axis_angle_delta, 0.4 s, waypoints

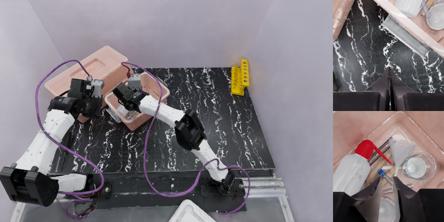R 427 96 122, 81 -4 -58, -2 -100 4, 18. L 293 254 193, 56 -10 -82, -17 -99 0, 0. Camera -153 -28 897, 54 -3 -84, -2 -100 2

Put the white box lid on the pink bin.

right position: -2.5 1.2 7.9; rotation: 0.13 -0.55 0.83 14.3; gripper: 1.8
left position: 0.0 0.0 0.0; rotation: -0.21 -0.98 -0.02 0.1
